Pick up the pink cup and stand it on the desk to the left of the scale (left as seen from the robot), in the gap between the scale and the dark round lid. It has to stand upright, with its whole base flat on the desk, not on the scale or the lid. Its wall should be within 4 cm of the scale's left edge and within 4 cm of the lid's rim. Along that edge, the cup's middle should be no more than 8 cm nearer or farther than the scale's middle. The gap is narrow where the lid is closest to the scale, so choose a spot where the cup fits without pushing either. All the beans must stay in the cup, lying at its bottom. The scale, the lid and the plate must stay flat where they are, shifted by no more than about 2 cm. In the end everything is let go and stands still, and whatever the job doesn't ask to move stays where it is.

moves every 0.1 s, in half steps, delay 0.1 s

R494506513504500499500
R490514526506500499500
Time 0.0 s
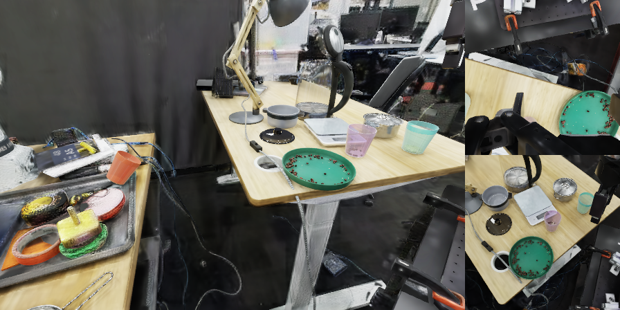C529 R607521364495597478414485451089e658428272

R472536561510500499500
R460558589514498496500
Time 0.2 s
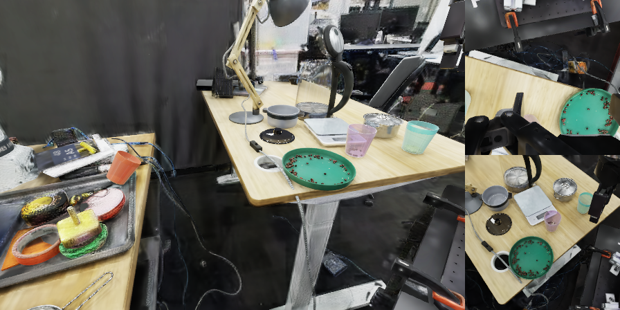C529 R606522367494598481414485451089e657427274

R450582612513498494500
R445598625513498492500
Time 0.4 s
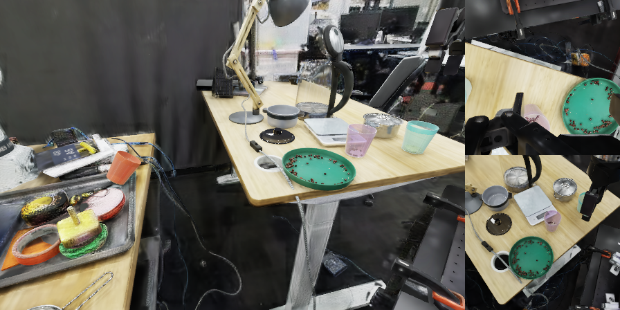C529 R603527373494599485414488450089e654424280

R446608631513498492500
R447614635513498492500
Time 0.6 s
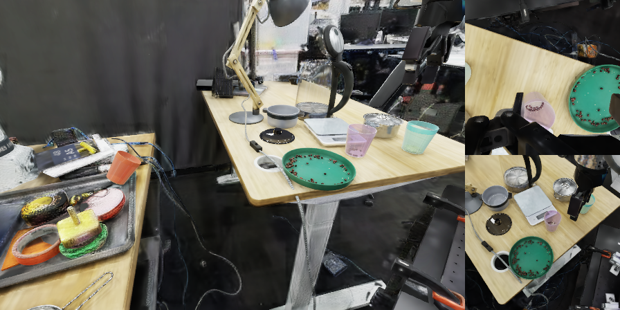C529 R599534381496599490414491449089e648421289

R451606624513498492500
R456598612511498494500
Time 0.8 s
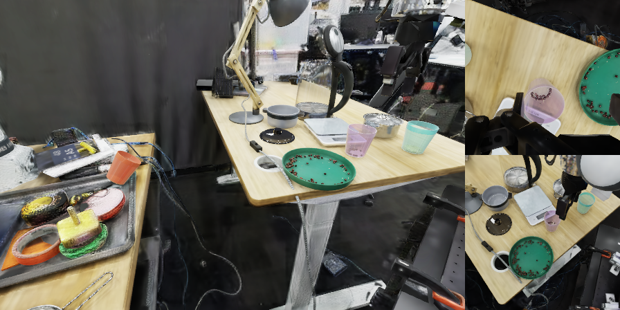C529 R595542390498600494414495449089e641419299

R466574586509498495500
R473554567510500497500
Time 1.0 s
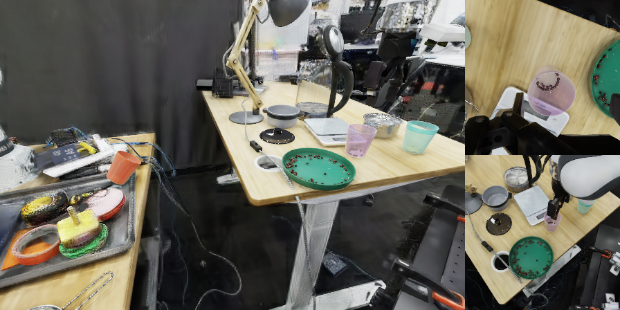C529 R593549396500600497414498448089e635419307

R482528545506500499500
R488510528
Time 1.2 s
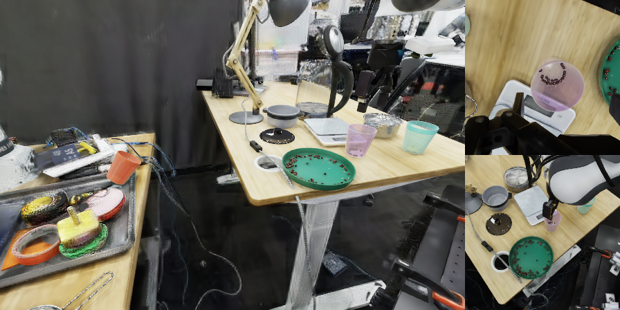C529 R592553399501600498415500448089e631419311

R491500520
R490496516
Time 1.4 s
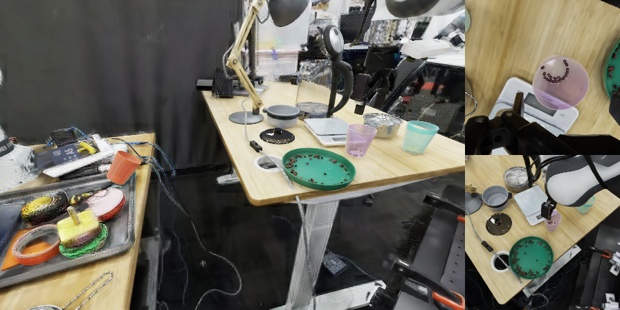C529 R592553400501600499415500448089e630419312

R492496513
R492498511
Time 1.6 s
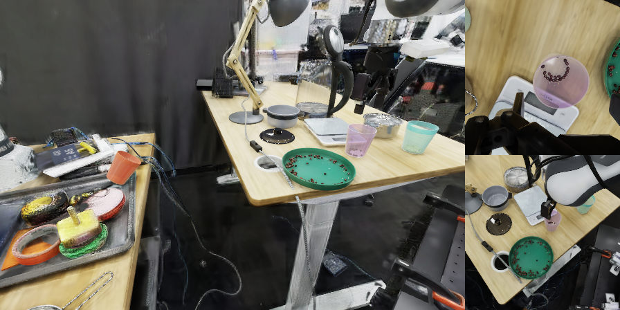C529 R591553400501600499415500448089e630419312

R493498509
R495500507
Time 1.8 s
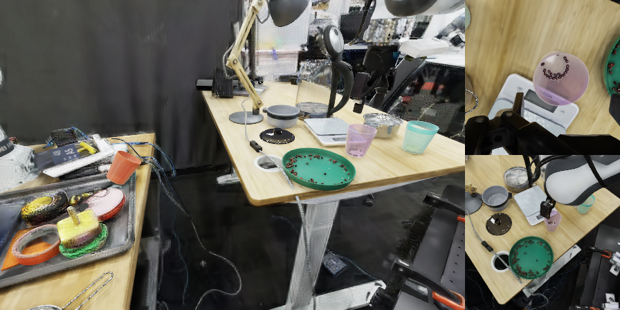C529 R591552401500600499414500448089e630419313

R497502505
hold
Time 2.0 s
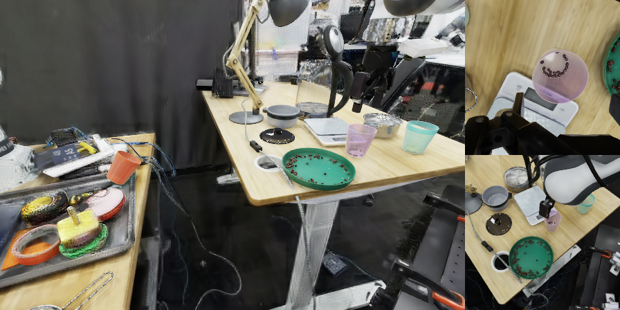C529 R590552402500600499414500449089e630419313

hold
hold
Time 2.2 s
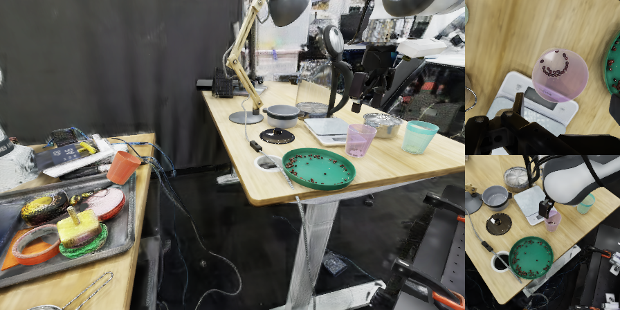C529 R590553402500600499414500449089e629419313

hold
hold
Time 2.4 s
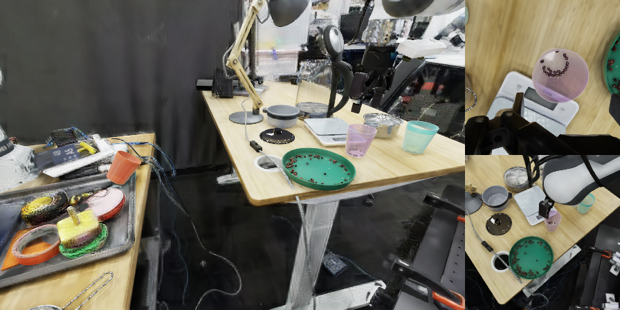C529 R590553402500600499414500449089e629420313

R503514495
R507528491
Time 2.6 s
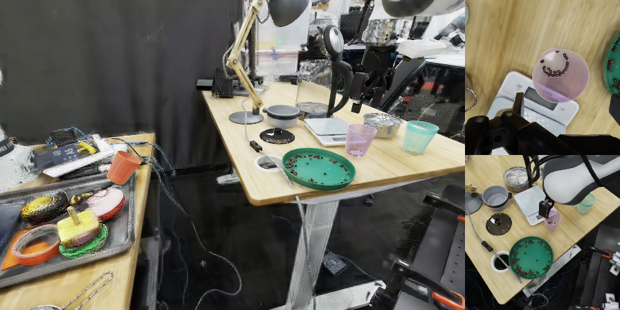C529 R590553402500600499414500448089e629420314

R509554491
R508576487
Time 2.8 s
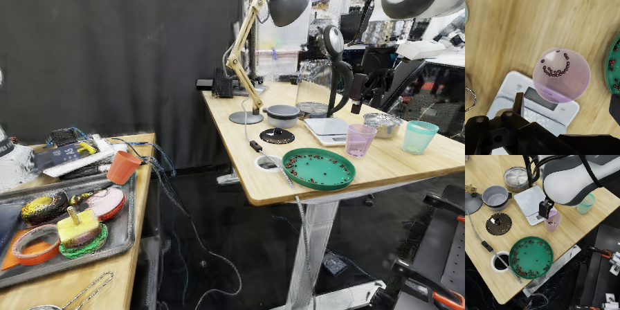C529 R591555402500600500414500448089e628420315

R506592487
R504598489
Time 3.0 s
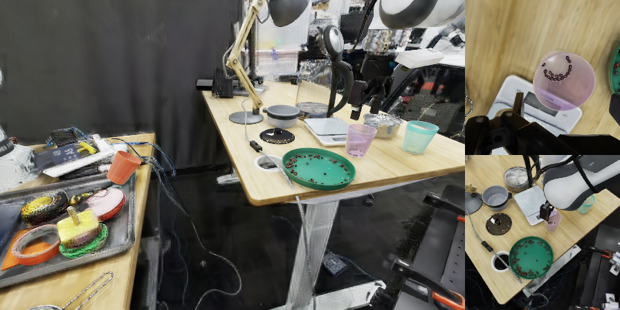C529 R591561401500600500414499448089e625421318

R503584493
R503566493
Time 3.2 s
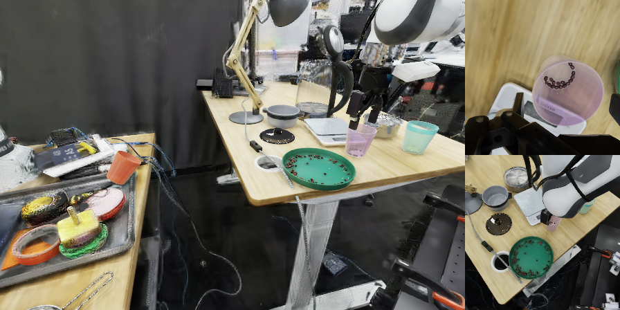C529 R591568401500600499414500448089e622422322

R501540496
R497518494
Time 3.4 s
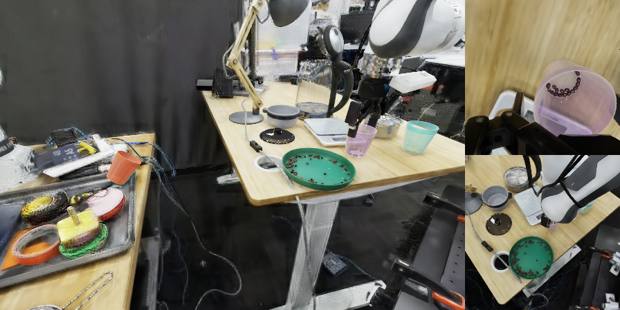C529 R592572401501600499414500449089e619423325

R495504495
R493498495
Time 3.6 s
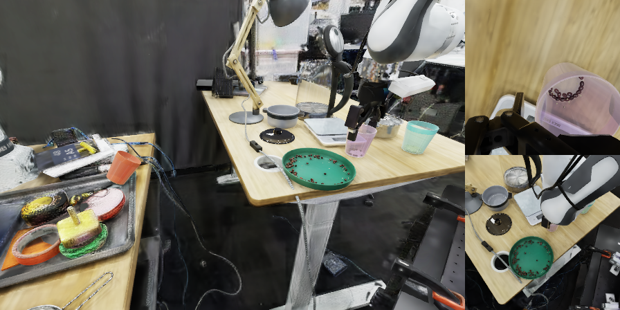C529 R592573401501600499414500448089e618424326

R493498495
R493498495
R495498495
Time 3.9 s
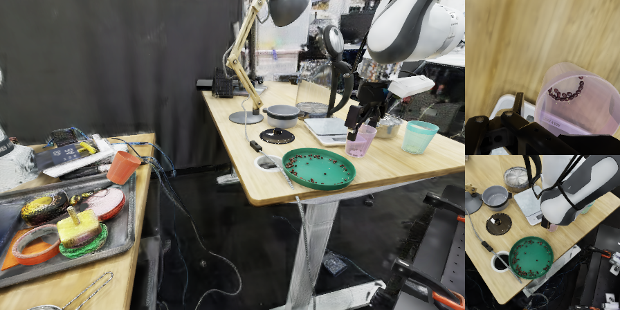C529 R592573401501600499414500448089e618424326

R497498496
hold
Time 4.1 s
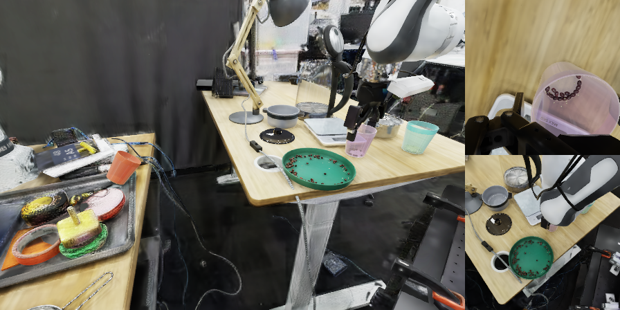C529 R591573401500600499415500448089e618424326

hold
R504498499
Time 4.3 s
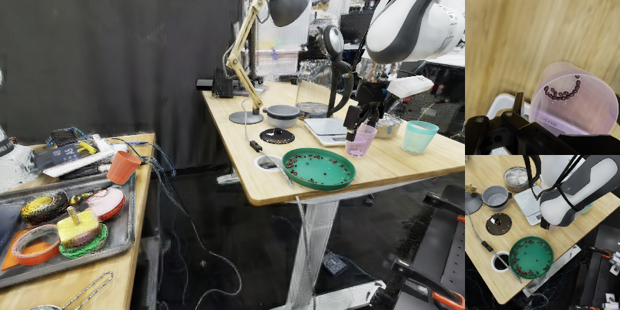C529 R591573400500600499415500448089e618424326

R504498499
hold
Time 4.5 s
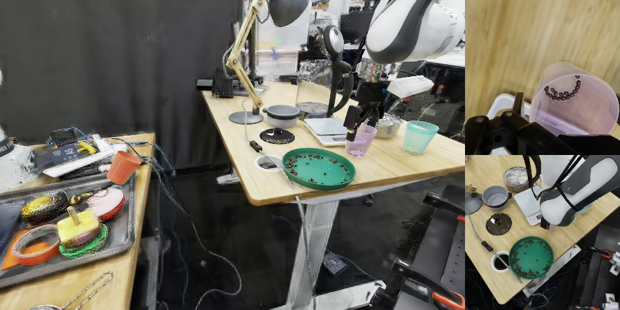C529 R591573401500600499414500448089e618424326

hold
hold
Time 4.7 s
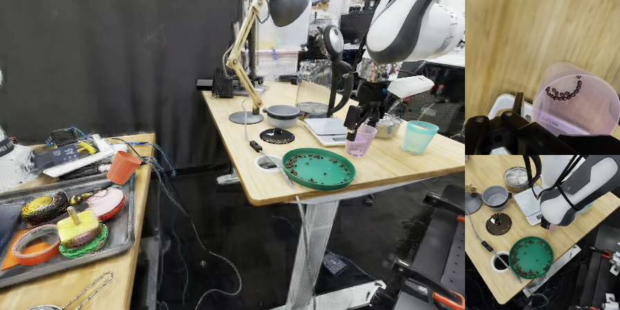C529 R592573401500600499414500448089e618424326

hold
hold
R500498498500500500460
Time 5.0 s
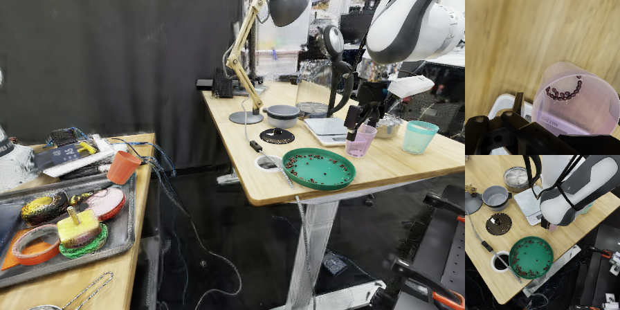C529 R592573401500600499414500448089e618424326

R499498496500500500460
R499498496500500500460
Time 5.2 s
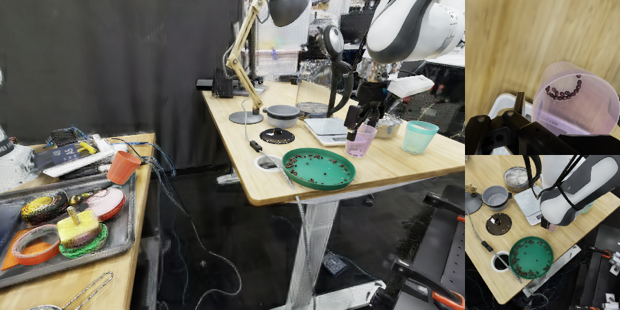C529 R591573401500600499414500448077e619424326

R501498496500500500460
R502484498500500500460
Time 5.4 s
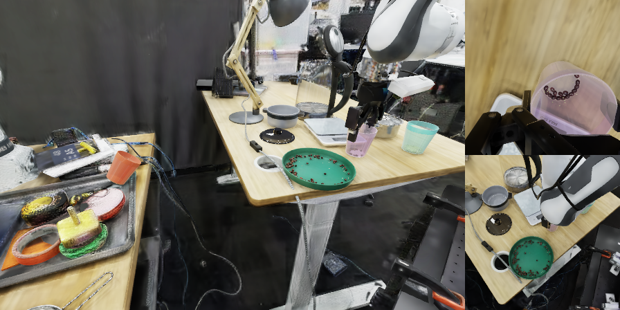C529 R591573400500600499414500448075e619424325

R500468500500500500460
R485434510500500500460
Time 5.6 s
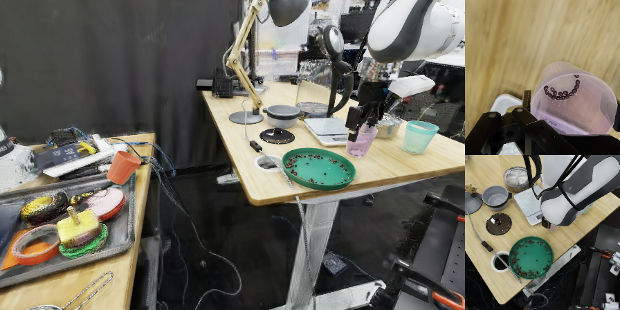C529 R591572401499600500414499448075e620423325

R472406514
R436412536
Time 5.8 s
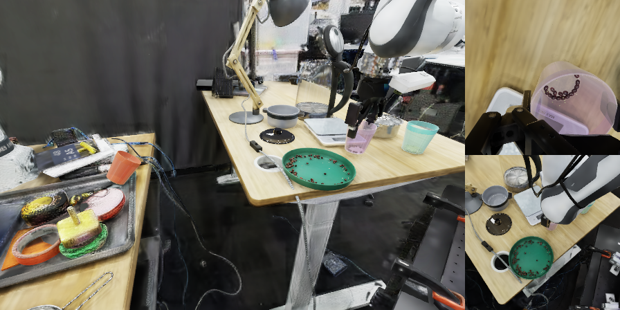C529 R590567401498600500415499447075e622422322

R405430552
R382470566497502494490
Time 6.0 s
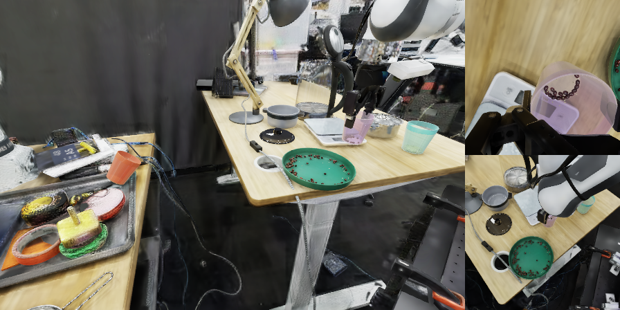C529 R584560404496600501415498447075e623421320

R371506573497502492490
R377538574495504491490
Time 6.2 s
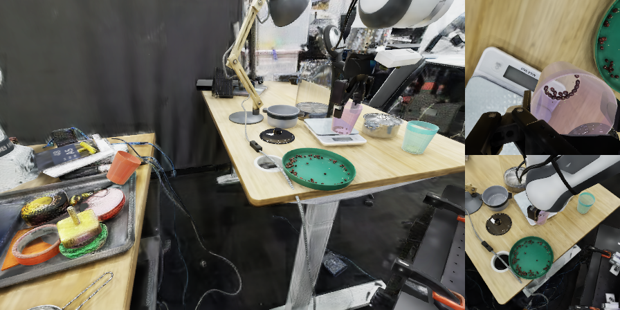C529 R575556408496600502416498446075e620422322

R385558573493506491490
R414560559493506491490
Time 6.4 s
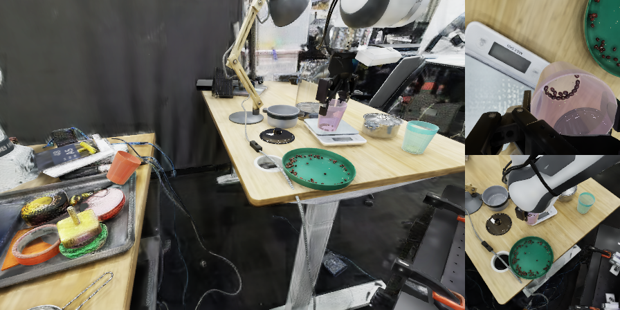C529 R567558413497600502416498445075e614425326

R436556548493506491490
R462540532495506493490
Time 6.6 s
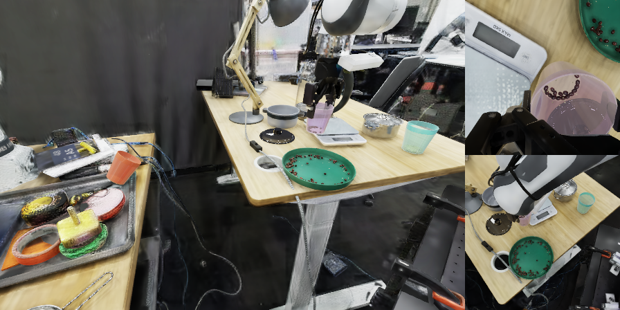C529 R562562416498600502416499445075e610428330

R479524519495506495490
R486514512495506495490
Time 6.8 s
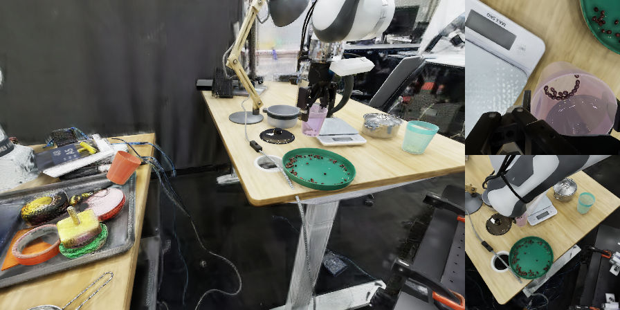C529 R560564418498600502416499445075e607429332

R489508506495506495490
R491508505495506495490
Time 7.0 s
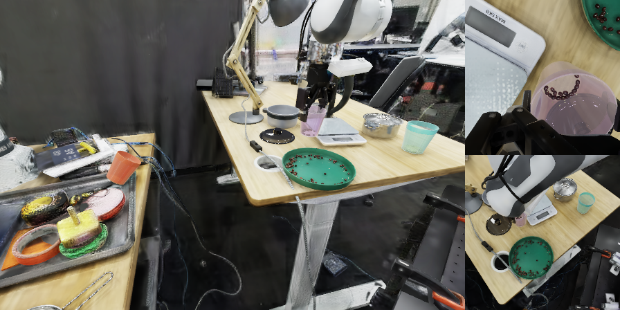C529 R560564418498600502416499445075e607430333

R490510503495506495490
R493510505495506497490
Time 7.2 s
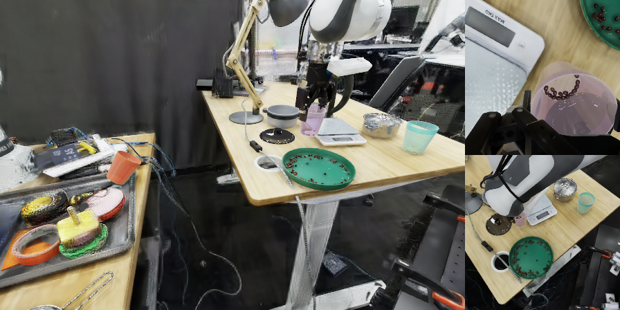C529 R559564418499600501415499447075e607430333

R495510505
R499508504
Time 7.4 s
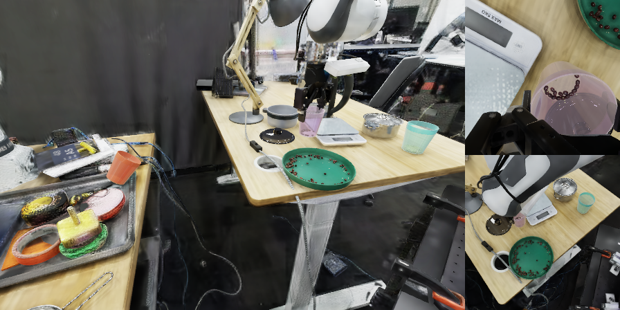C529 R559565418500600500415499448075e606431334

R502502502
R502500502
